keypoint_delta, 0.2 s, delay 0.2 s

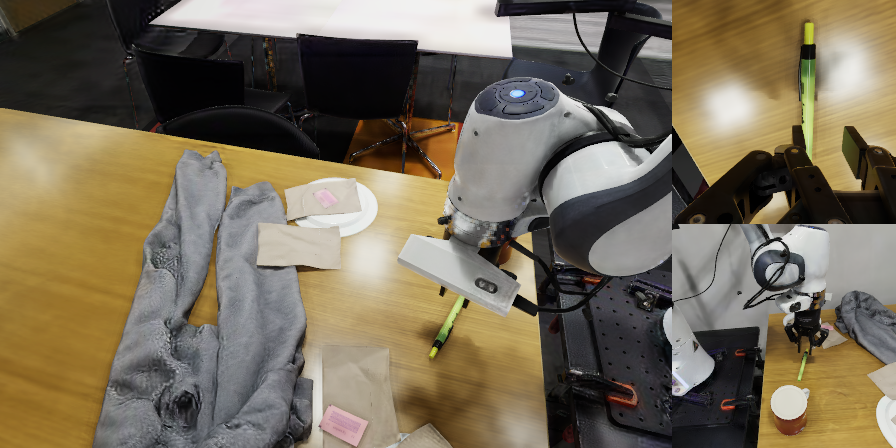R 183 525 360, 5 100 4, -81 2 58, 34. Camera 605, 0 72 70, 100 0 0

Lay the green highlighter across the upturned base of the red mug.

R509510499495502491485500492
